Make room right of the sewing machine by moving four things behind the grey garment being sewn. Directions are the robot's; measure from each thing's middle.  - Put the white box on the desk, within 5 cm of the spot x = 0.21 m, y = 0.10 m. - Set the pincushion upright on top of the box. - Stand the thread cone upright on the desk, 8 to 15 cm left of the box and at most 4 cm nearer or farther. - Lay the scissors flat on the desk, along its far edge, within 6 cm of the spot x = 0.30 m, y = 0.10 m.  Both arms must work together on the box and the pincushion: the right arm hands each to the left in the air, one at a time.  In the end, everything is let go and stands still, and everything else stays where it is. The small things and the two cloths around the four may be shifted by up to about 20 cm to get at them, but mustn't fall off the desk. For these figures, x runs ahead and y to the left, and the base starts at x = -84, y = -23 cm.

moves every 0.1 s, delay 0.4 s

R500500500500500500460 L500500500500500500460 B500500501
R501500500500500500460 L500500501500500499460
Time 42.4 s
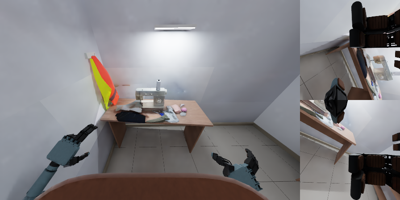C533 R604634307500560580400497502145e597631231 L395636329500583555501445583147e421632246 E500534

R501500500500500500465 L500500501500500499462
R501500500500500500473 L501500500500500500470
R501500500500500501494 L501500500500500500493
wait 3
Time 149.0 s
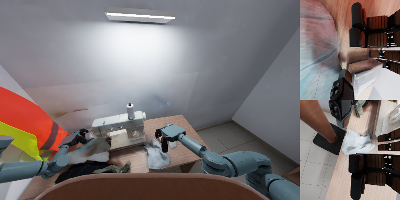C532 R521624320495592462503462407101e613599287 L360665355536593507437519576070e350580274 E500534

L501502500
hold
hold
hold
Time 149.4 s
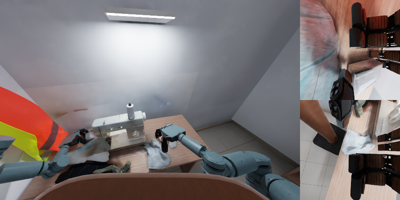C532 R521624320495592462503462407101e613599287 L360666355536593507437519576070e351581274 E500534

L500501499
L500503500
L500504500
L500504499
L500503498500500500527
L500501498500500500527
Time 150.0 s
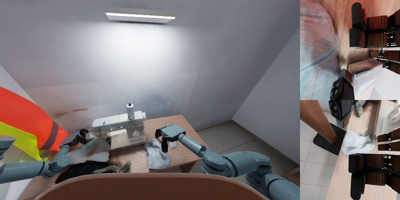C532 R521624320495592462503462407101e613599287 L360666355536593508437518576070e351581274 E500534

L500497497500500500523
L500493497500500500518
L500489498499500500514
L499486500500500500510
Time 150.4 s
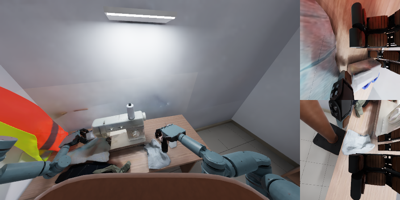C532 R521624320495592462503462407101e613599287 L359666356536593509437517576074e351582274 E500534

L500485501
L500486499
L500486500
L500486500
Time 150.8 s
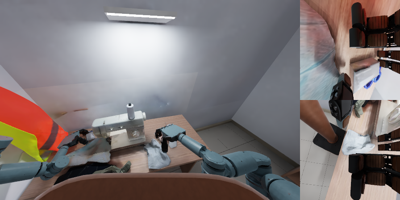C532 R521624320495592462503462407101e613599287 L360665353536593506438519576096e349580274 E500534

L501486499
L501485499
L501490500
L500490500
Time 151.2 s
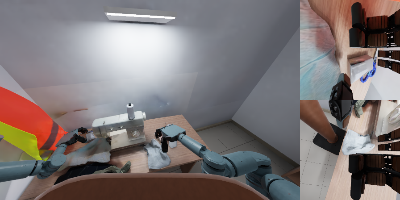C532 R521624320495592462503462407101e613599287 L360659353536593507438519576097e347575273 E500534

L501488499
L501485499
L500490500e494496490
L499496501e496500492
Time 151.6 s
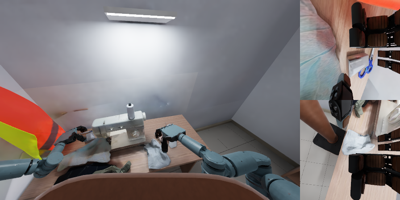C532 R521624320495592462503462407101e613599287 L361654353536593507438519576097e345571271 E500534

hold
hold
hold
R500501502e501500500
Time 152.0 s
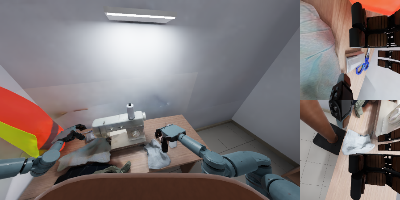C532 R521624320495592462503462407101e613599287 L361649353536593507437518576097e343568269 E500534

R502504509501503501500e503500500
R505507518503507502500e505499499
R509510527504509503500e507499499
R512512533505510504500e510498498
R517514537507511503500e511498498
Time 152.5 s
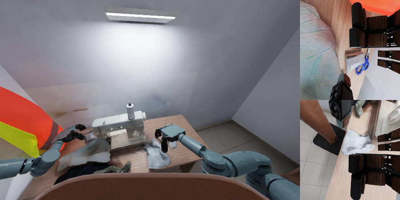C532 R521624321494592462503463407101e613599287 L361649353536593508437518576097e342569269 E500534

R520516539509510503500e511498498
R523518539509509503500e513498497
R527520538510508502500e513497497
R528520535510505501500e513497497
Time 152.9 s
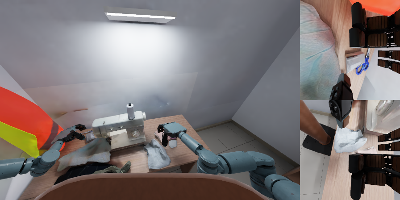C532 R525628333483594470492468405101e616598286 L361649353536593508437518576097e343569269 E500534

R531522530509503500500e514497496
R532524526509501499500e513497496
R531525520507499497500e512497496
R531526515505498497500e511497496
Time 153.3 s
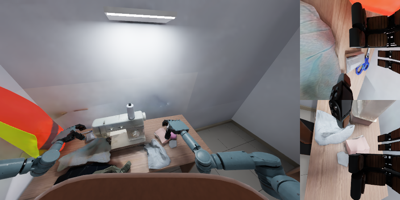C532 R534635349474596486482481403101e621597285 L361649353536593508437518576097e343569269 E500534

R529525512504498497500e510498496
R527523508503498496500e508498497
R523519504501498497500e507498498
R518515503500498497500e506498498
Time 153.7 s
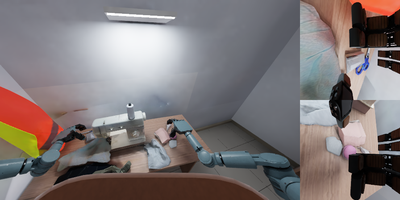C532 R546645359474597497482492402101e627596284 L361649353536593508437518576097e343569269 E500534

R511509502e503499499
R504503501e501500499
hold
hold
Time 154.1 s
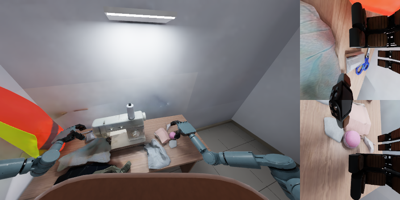C532 R556653362478598500485496401101e630595282 L361649353536593508437518576097e343569269 E500534

hold
hold
R500506500501500499500
R500510500502500498500
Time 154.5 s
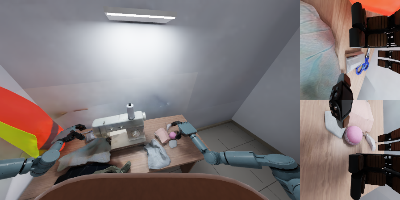C532 R558655362479598499486496401101e630595282 L361649353536593508437518576097e343569269 E500534

R499508500
R499508500502500499494
R500509500502500499493
R500509500
R500505500
R499505500501500499500
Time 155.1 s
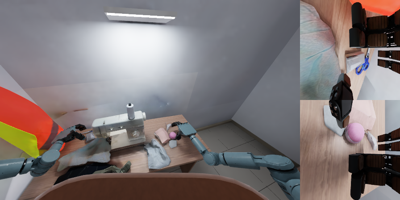C532 R558658363481598502485499401098e629596282 L361649353536593508437518576097e343569269 E500534

R499506500
R500506500
R500505500501500500500
R500503500
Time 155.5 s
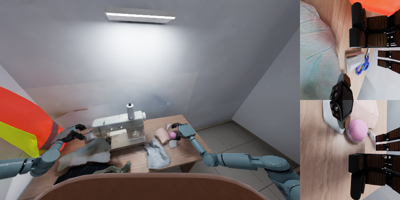C532 R558661363482598503485500401092e627598282 L361649353536593508437518576097e343569269 E500534

R500503500
R500504500
R499504500
R500504500
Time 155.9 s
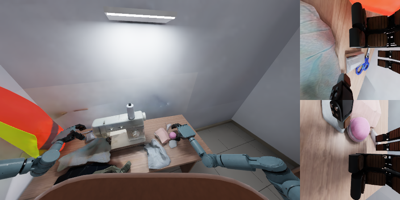C532 R558663363482598504485502401092e625599282 L361649353536593508437518576098e343569269 E500534

hold
R500502500
R499502500
R500503499
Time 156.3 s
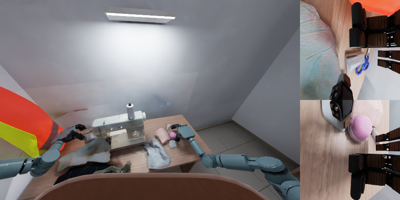C532 R558664363482598505485502401092e624600282 L361649353536593508437518576098e343569269 E500534

R500502499
R500502500
R499502500
R500503500
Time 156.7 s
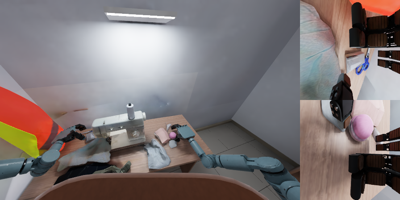C532 R558665363482598505485502401092e623600282 L361649353536593508437518576098e343569269 E500534

R500503500
R500502500
R500502500
R500503500
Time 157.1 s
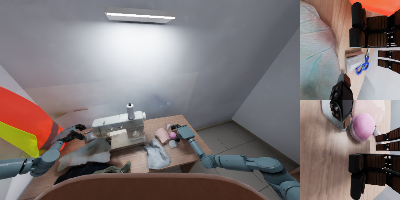C532 R558666363482598505485502401092e623601282 L361649353536593508437518576098e343569269 E500534

R500503499
R500502499
hold
hold
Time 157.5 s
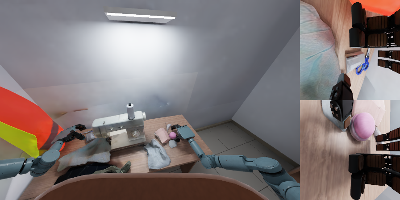C532 R558667363481598505485502401092e622601281 L361649353536593508437518576098e343569269 E500534

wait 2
R500502499499499499492
R501502499498499499492
hold
R501501499498500500495
R501502499497500500495
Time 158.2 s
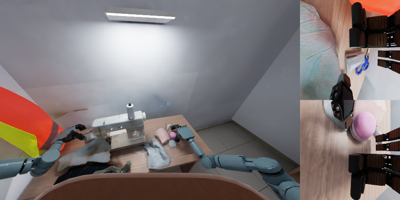C532 R558667363481598505485502401088e622601281 L361649353536593508437518576098e343569269 E500534

hold
hold
hold
hold
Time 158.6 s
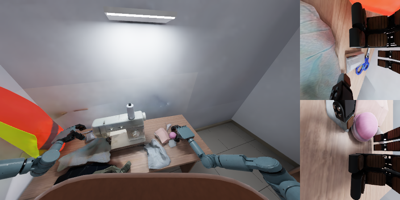C532 R558668362482598502486499401078e622600282 L361649353536593508437518576098e343569269 E500534

hold
R501501500497500500494
R501502500495500500494
R501501500497501500484
R500501499499500500487
hold
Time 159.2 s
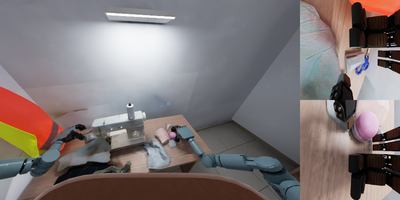C532 R558668362482598500486497401074e623600282 L361649353536593508437518576098e343569269 E500534

hold
R500496500
R501493500
R502491500
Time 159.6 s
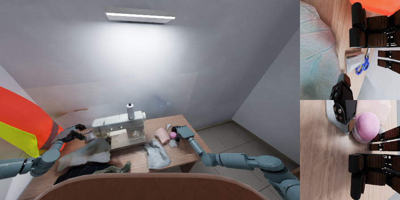C532 R558668362482598496486494401061e624599282 L361649353536593508437518576098e343569269 E500534

R501491500
R501490501
R501491501
R501494500
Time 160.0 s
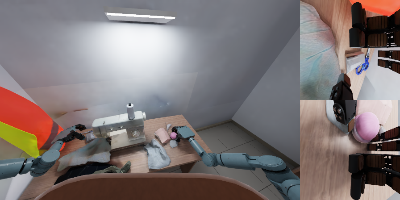C532 R559668361483598495486493401058e625598282 L361649353536593508437518576098e343569269 E500534

hold
hold
hold
hold
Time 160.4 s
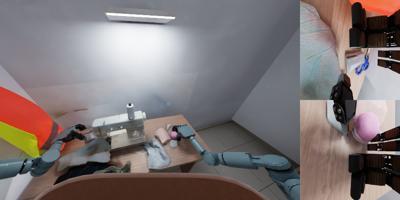C532 R559665361483598495486493401059e628597282 L361649353536593508437518576098e343569269 E500534

R500494500
R500488500
R501486500
R501491500
R501490499
R501487499
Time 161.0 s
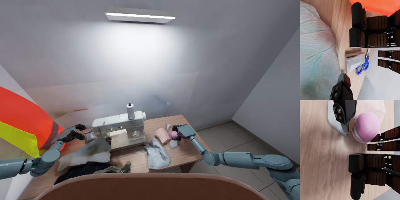C532 R559663361483599495486493401059e629596282 L361649353536593508437518576098e343569269 E500534

R501486499
R501490499
R498491498
R495489496
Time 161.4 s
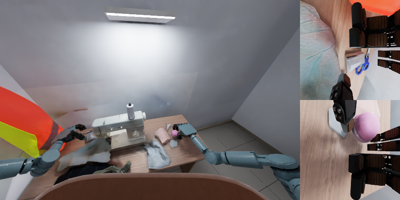C532 R560658361483599495486493401059e631594282 L361649353536593508437518576098e343569269 E500534

R493488495
R493488495e503503495
R495490496500500501500e503504495
R492495494500500502500
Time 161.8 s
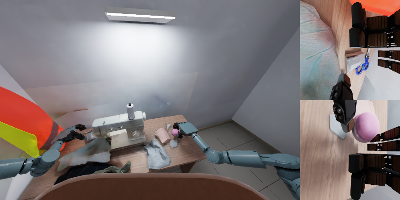C532 R559654360484599495486493401059e634593282 L361649353536593508437518576098e343569269 E500534

R489498493
R488499492500500502500
R487498492
R488498492
